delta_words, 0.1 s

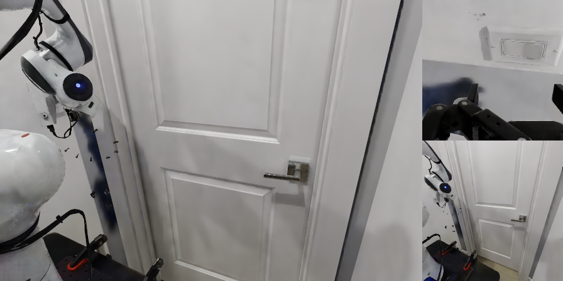R -546 192 856, -60 28 75, -19 -96 20, 84. Camera 690, -1 39 92, 100 3 0

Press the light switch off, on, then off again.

R right 9 up 7 near 14 ccw 1 tipleft 2 open 1
